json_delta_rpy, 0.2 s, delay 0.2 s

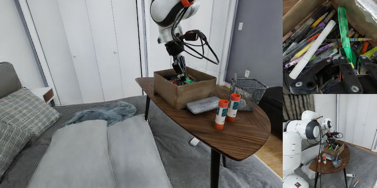R 581 101 109, -21 -24 -95, -74 68 -1, 16. Camera 34 463 335, 87 -25 -42, -31 -95 -6

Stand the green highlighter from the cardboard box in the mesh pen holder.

{"arm": {"position": {"x": -3.9, "y": -5.3, "z": 21.9}, "rotation": {"roll": 2.5, "pitch": -2.4, "yaw": -1.1}, "grip": 0.00}}
